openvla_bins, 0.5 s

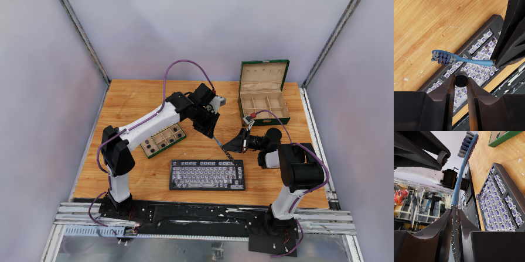R 116 63 894, -98 -16 11, 7 21 98, 9. L 55 13 885, 53 30 79, 69 39 -61, 14. Camera 954, -3 -51 -86

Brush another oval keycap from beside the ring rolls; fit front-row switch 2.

128 128 128 128 128 128 0 104 167 131 147 138 171 0
